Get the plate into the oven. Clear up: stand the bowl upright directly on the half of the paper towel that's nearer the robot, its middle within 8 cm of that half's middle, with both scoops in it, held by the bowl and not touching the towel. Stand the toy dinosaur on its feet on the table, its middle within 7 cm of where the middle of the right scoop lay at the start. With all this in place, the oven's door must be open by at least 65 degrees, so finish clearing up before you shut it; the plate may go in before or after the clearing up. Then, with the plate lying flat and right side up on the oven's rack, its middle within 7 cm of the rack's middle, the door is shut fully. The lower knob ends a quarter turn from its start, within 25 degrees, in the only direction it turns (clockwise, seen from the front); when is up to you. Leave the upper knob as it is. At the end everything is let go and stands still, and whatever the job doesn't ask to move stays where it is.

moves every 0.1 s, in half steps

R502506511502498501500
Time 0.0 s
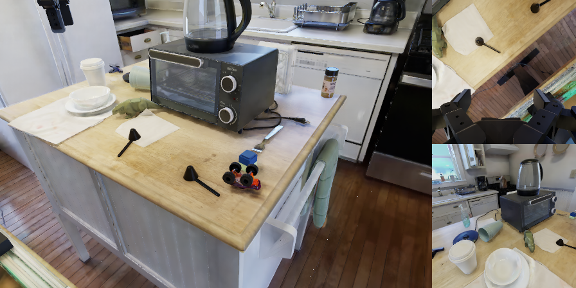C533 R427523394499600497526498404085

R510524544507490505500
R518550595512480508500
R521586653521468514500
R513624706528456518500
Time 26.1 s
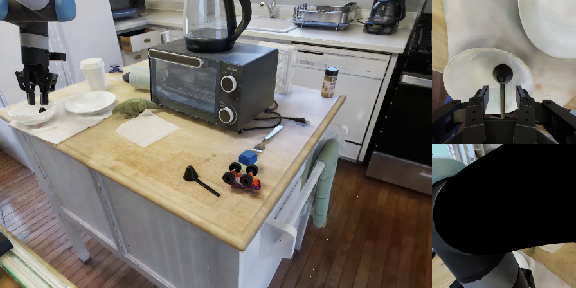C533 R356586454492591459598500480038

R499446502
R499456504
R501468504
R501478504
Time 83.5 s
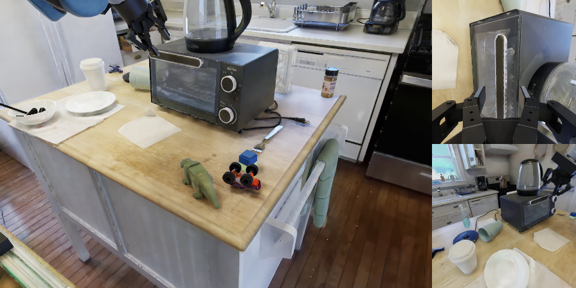C533 R464543446535582546549442565040

R514542522500500500481
R513544524500500500495
R514544526
R513540524
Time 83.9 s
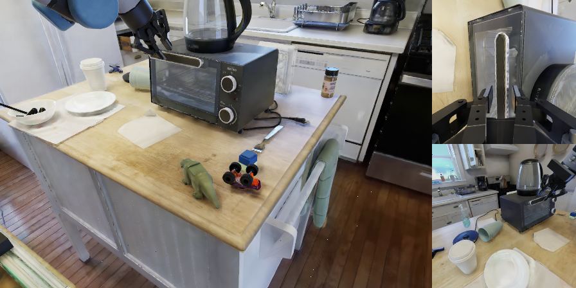C533 R465548448535582546549442565027

R511530518
R508520513
R496512499501500498500
R487508487500502494500
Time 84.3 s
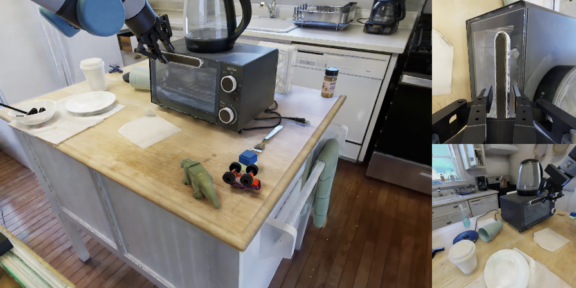C533 R467551449535582546549442565028

R478504478501504492500
R473504469501506490500
R470502464502506488500
R474502470501504490500
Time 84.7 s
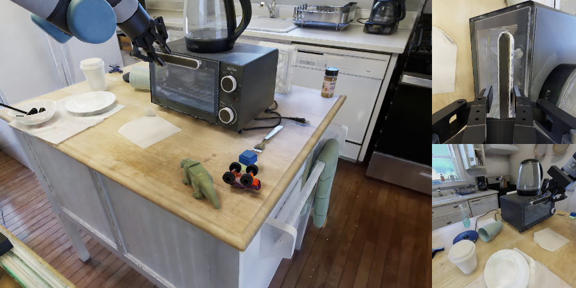C533 R464552447539580545548440564028

R474504470503504491495
R474506470503504491495
R471508467503506491495
R470510464504506489490
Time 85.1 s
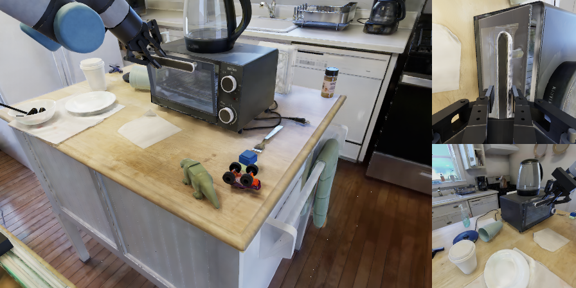C533 R461553443543578546547437562023

R469510462502506488500
R467510461502506488500
R467510461502506488500
R474508470503506491505
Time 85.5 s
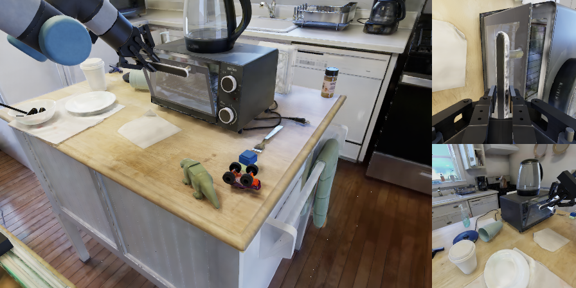C533 R458554438548575545546434560017

R476510471503506491500
R476514473503506491500
R474518470503506491500
R473520467504506489496
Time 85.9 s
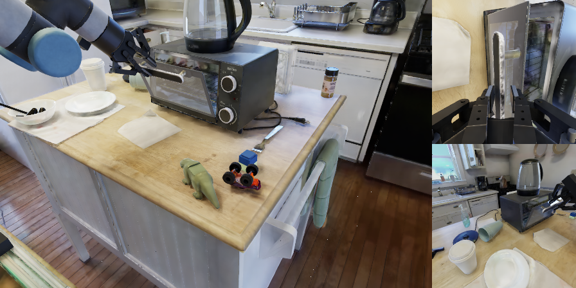C533 R455556435553572545544432558023

R471524467502506488495
R472526465502506488495
R472526465502506488490
R473524467503506491500
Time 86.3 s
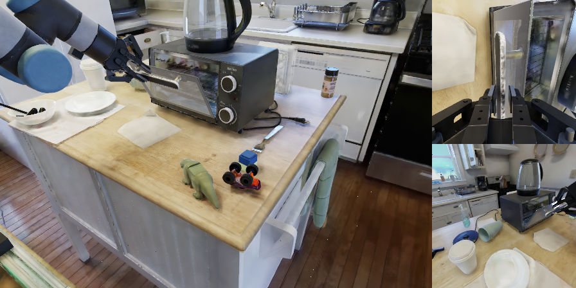C533 R452559431557569544542429556018

R474526470503506491500
R474530470503506491500
R476532473503508491504
R476536473503508491505
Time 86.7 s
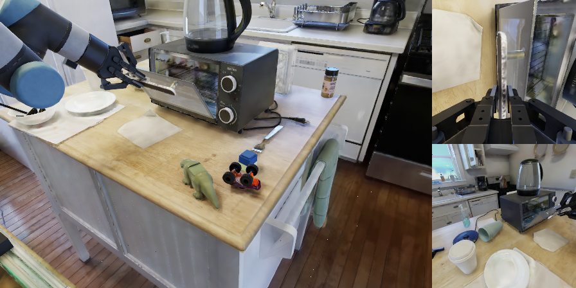C533 R450562428561566543541426554013

R476536473503508491505
R476536473504508489505
R476536471504508489500
R478534473503506491500
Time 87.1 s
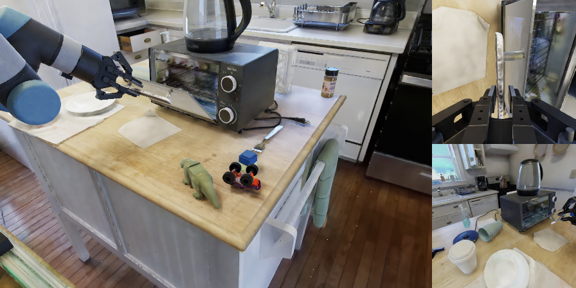C533 R447566425566562542539424551018

R479536476503506491500
R481538476503506491500
R482540479503508491500
R482542479503508491500
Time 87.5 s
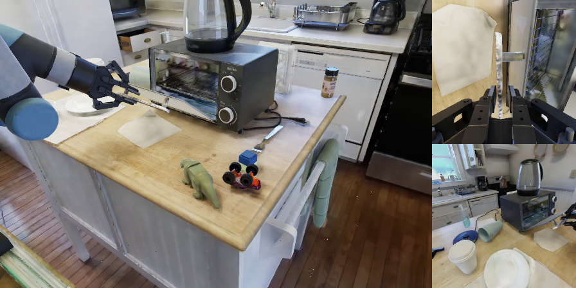C533 R445571422569559541537421549018

R482542479503508491500
R482542479504508489500
R482542479504508489500
R483540481503508491500
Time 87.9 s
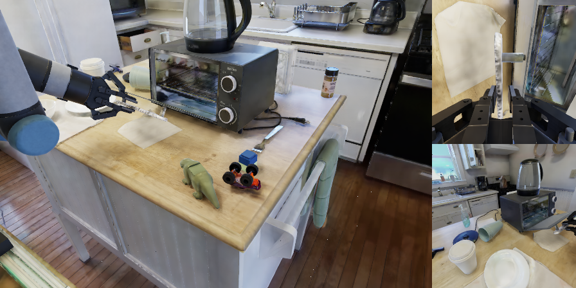C533 R443576420573555540536419547018

R484542484503508491500
R488542485503508491500
R489544488503508491500
R491546489503508491500
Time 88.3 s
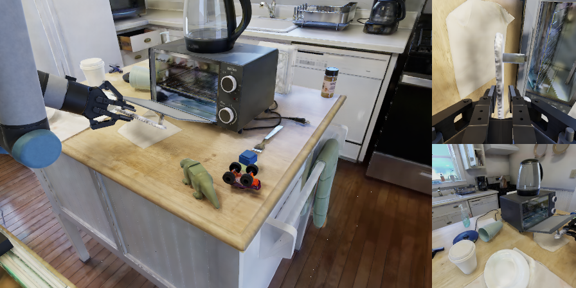C533 R442581418577552538534417544018

R491546490503508491500
R491546490503508491500
R491546490504508489500
R491546490504508489500
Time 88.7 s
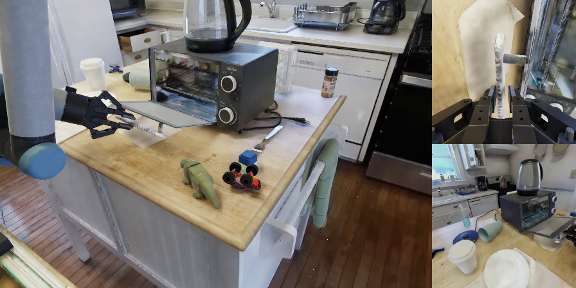C533 R441587417580548536532415542018

R494534494503506492500
R489518490504504495500
R485504488
R480494485
